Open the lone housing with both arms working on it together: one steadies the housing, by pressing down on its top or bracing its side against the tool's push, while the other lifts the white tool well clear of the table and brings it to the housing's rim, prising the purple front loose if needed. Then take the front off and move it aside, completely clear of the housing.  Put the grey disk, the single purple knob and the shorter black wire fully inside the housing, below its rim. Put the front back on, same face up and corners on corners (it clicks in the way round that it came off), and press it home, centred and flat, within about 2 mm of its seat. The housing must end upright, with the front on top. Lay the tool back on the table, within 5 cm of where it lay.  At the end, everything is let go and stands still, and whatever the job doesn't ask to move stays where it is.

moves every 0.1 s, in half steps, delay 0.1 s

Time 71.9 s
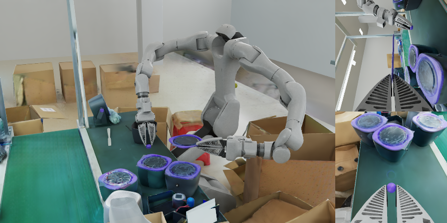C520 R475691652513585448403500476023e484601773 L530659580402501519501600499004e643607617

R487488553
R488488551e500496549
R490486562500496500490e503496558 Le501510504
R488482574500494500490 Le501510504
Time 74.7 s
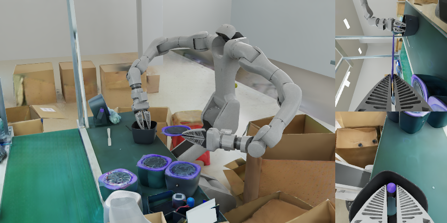C520 R469696701523585452410499456024e493600811 L516661614412506548505600497004e638608614

R507512505502496501515 L473500558499514497496
R508510503500498500512 L469496568500516500496
R508508503 L477494545500512500496
R507498505 L476496542500512500496e474490484
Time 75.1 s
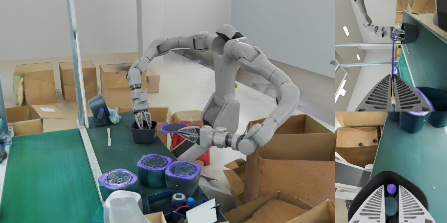C520 R469697701523585452411499455035e493600811 L512661624417507555506600495004e634608612

R505484504 L473502558500516500496
R503474503 L466502564498518499496
R499480502 L473494539497510501496
R495458502502498501500 L474498537499508502496
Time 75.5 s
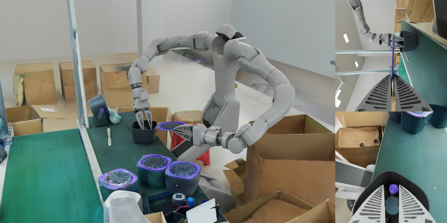C520 R470694703524585453411499454035e493598812 L507663636423509564507600494004e628609610

R494434506506496502500 L474512550500508500496
R489432502502498505500 L473508546499506502496
R486452510509492510514e491482490 L470508547501506503496e475508493
R484470520519484513514e482482474 L470520555500508500496e469512493
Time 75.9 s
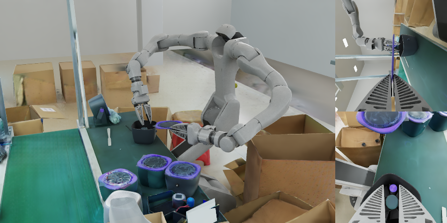C520 R469684705523588458413499451041e491594811 L503667646427509567507600495004e625611609

R487482512517486512508 L473512539497506501496
R487482512516486514512 L471508539499506502496
R486486521519486513512 L473518546500506500496
R486484516517486512507 L474516542499506502496
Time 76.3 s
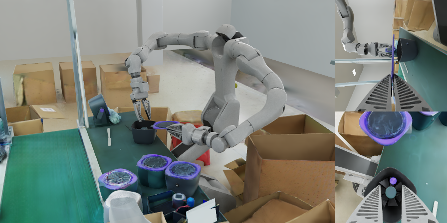C520 R466681709518595473419499441057e488590807 L498672656431511572508599493004e620615609

R490490509508492507500 L483508524
R491492507506494506512 L485506518
R492494512508492507512e490468486 L488512521500502500496
R493492508510492508507e489462483 L489512524e482508498
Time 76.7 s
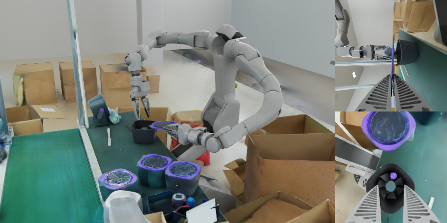C520 R465681712515597480422499438067e487587804 L496673660432510573507599493004e617618610

R490482499506494506500 L488508517500502500496
R493488502505496504500 L490504509
R494496506505496504500 L491500507500502500496
R494496506505496504500 L492502510
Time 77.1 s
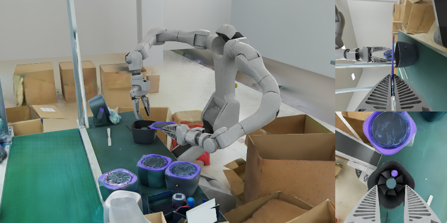C520 R464679712513598484424499435068e485582802 L494675664434511574507599492004e615619610

R496496505e496470492 L493502508
R494498504503498503500e496466492 L497506509
R491488497502496505500 L497506509
R494490498 L497504508502502501496
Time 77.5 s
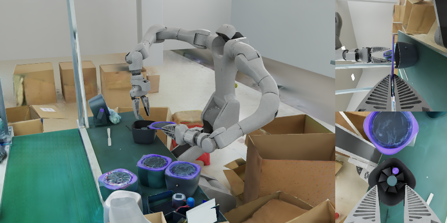C520 R463678713511598487426499433068e485579801 L493676665434511574507599492004e614620610

L499502504
hold
hold
hold
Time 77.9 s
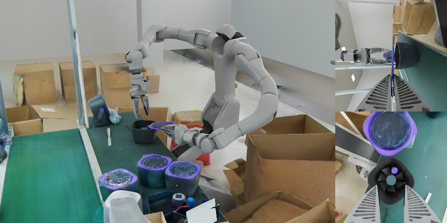C520 R463678713511599487426499433068e485578800 L493676665434510575507599492004e613621610

hold
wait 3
L479504522
L459510545500498500496
L459500536
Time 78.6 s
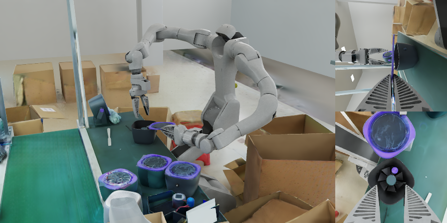C520 R463678713511599487426499433068e485578800 L490678670435511575508599492004e612623611

L459498538499496502496
L452504546
L461500539
L457496536501496503496
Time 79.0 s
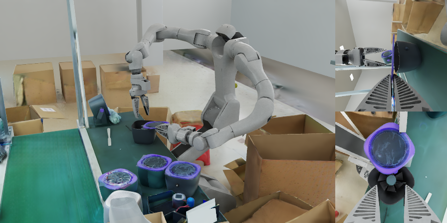C520 R463678713511599487426499433068e485578800 L482679679433511574508599492004e609629615

L450502546
L461500539
L464498530
L464504530500496500496
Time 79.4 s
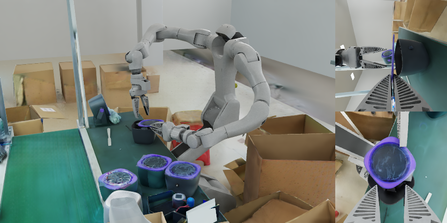C520 R463678713511599487426499433068e485578800 L475680686433510573507599493004e605634617

L466506528
L472502524
L483500511
L485506505
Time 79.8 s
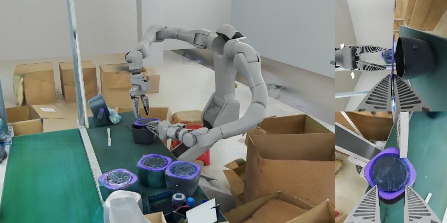C520 R463678713511599487426499433068e485578800 L471680691432510572508600494004e603637620

L487510508
L486508510
L490506503
L491508501
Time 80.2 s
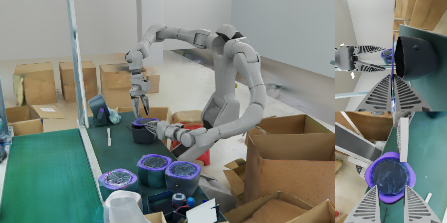C520 R463678713511599487426499433068e485578800 L469682693432510572508600494004e601638621

L490508503
L490506505
L490506503
L490508503
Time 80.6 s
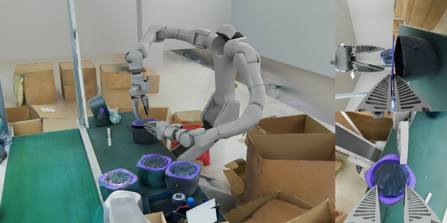C520 R463678713511599487426499433068e485578800 L468683694432510572508599493004e600639622

L491504501
L494500500
L496502499
L497502497
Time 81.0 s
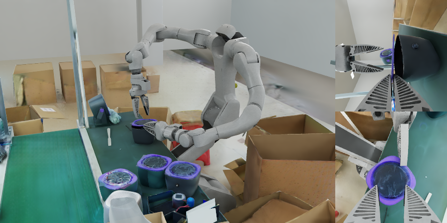C520 R463678713511599487426499433068e485578800 L467683694432510572508599493004e599639622

L497502497
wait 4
R500506500 L500502500
R500510500500498500500 L502502501
R500512500 L501502503500498500496
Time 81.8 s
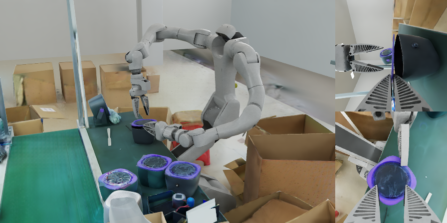C520 R463678713511599487426500433068e485578800 L467683694431510572508599493004e599639622

R500512500
R500512500500498500500e499488496
R500514500e499486496
R496504492497496501500 L502500501
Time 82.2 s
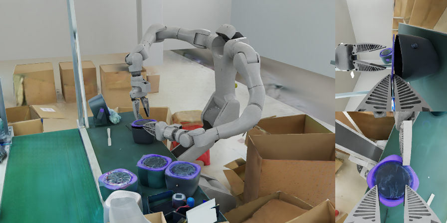C520 R463681714512599488427500432068e485578800 L467684694431510571508599493004e599639622

R498504495 L502502501
R501508498
R500512500
R500516500502498501500 L500502500
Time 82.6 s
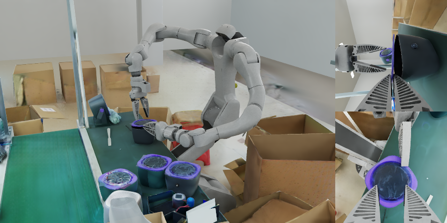C520 R463682713511598487428499431068e484577799 L467684694431510571508599493004e600640622

R500514500e498492493 L500502500
R502512501e498490495
R499506496497498501500
R499508496
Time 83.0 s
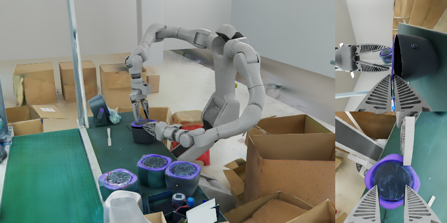C520 R463684713511599488429499430068e484576799 L467684694431510571508599493004e600640622

R501508498
R500508500
R500510500
R500510500
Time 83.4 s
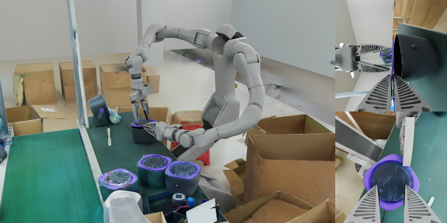C520 R463685713511599487429499430068e484576798 L467684694431510571508599493004e599640622

R500510500e498494493
R500510500e498492493
R500500500 L500500500
hold
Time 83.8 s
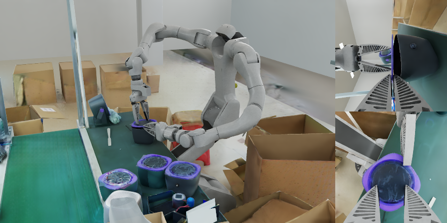C520 R463686713511599488429499429068e484576798 L467684694431511571508599493004e599640622

hold
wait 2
L500498500500500500514
L500494500500500500506
L503496497
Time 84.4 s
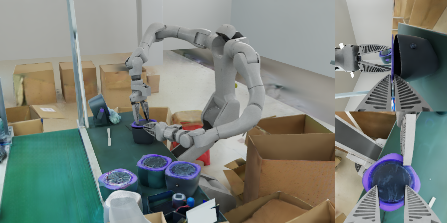C520 R463686713511599487429499429068e484576798 L467684695431510571508599493011e600640622

L506500494
L508500490
L508498490
L508498490
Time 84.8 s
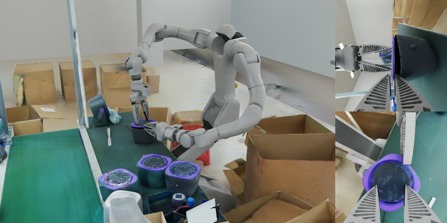C520 R463686713511599487429499429068e484576798 L468685694431511571508599492010e600639622

L507496492
L508498490
L507498492
L507498492
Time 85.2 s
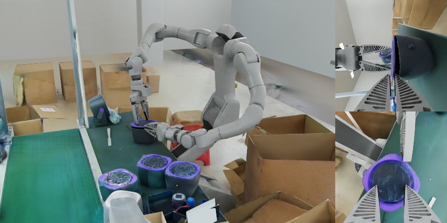C520 R463686713511599487429499429068e484575798 L469684692431511571508599493010e601639621

L510498491
Re499490496 L510500489
Re498488495 L507498492
R498496495 L507498492
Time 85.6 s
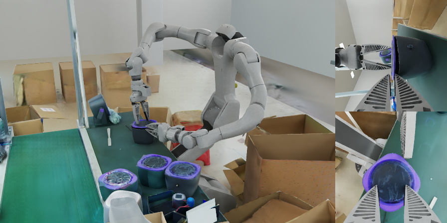C520 R463686714511599487429499430068e484575798 L471685691431511571508599493010e602638621

L508500490
L510500491
L508500490
L507498492
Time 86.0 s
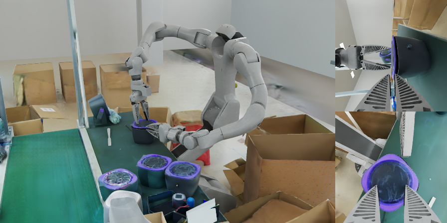C520 R463686713511599487429499429068e484574798 L472684690431510571508599493010e603637620

R500502500 L507494492
L509492493
L507494492
L506494494
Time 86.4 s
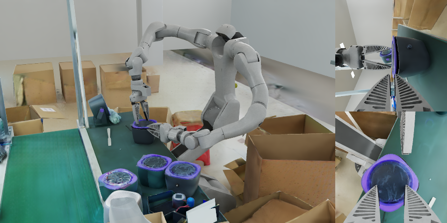C520 R463687713511599487429499430068e484574798 L473684688431510571508599493010e604636620

R500502500 L506490494
L508492494
L506494494
L506494494
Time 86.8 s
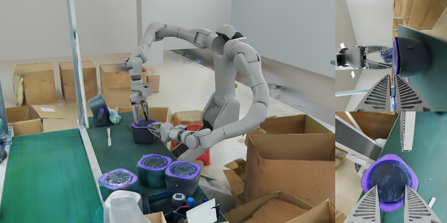C520 R463687713511599487429499430068e484574798 L474682687431510571507599493010e605636619

R500502500 L506492494
R500504500 L507492492
L506494494
R502504501 L505498498
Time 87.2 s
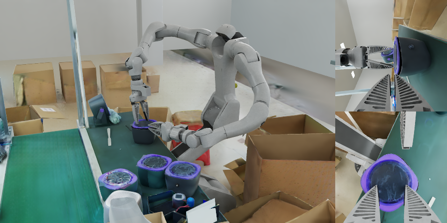C520 R463687713511599487429499430068e484574798 L475681686431510571507599493010e606635618

R502504501
R502504501
hold
R500504500
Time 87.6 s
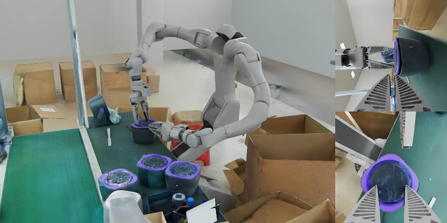C520 R463687713511599487429499430068e484574798 L475681686431510571508599493010e607634618

hold
hold
R500500500
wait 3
R500478500 L510472491500500500510
R500458500 L519444481500500500510
R498430499 L526438480500500500517
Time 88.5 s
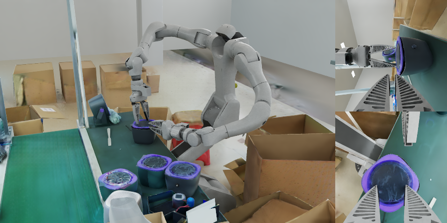C520 R464685714512599488429500429069e484572798 L476674684430510571507600493018e610632617

R493412495 L529442483498502499513
R491404495 L529442483499502497517
R491404495 L530440481499502497512
R493438495 L520470492498502499507
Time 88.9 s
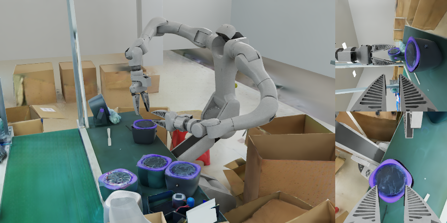C520 R464668714512599488429500429069e485567799 L481660679430510571507600493040e616625613

R493474495 L510498501
R499490497 L503506503
R499492497 L501504503
R498492499 L502504501
R496492499 L502504501
R497494497
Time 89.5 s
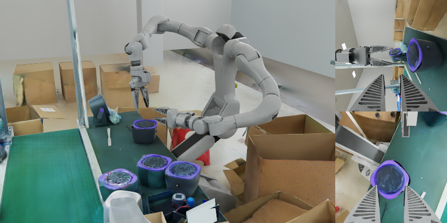C520 R463666713511599487429499429069e486564800 L482659679431510571507599493041e617622612

R499496497
hold
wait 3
L510520520502484501495
L519538541503470503495
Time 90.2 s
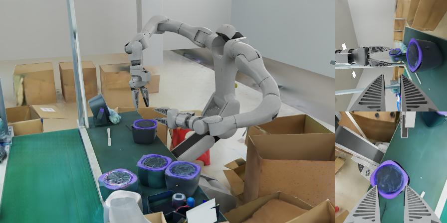C520 R463665713511599487429499429069e486564800 L482661680428510569507599492039e621624615

L521532535504478499500
L518528532506476502494
L517536536502466505494
L518524532506474502500
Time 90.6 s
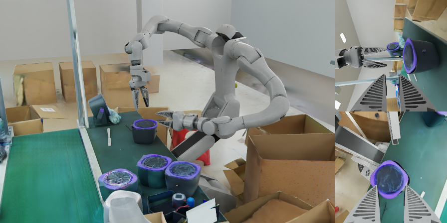C520 R463665713511599487429499429069e486564800 L486669689416508554506600494030e634630626

L516522527508474503494
L518536534503468503494
L514524526506474502500
L508522518506472502494
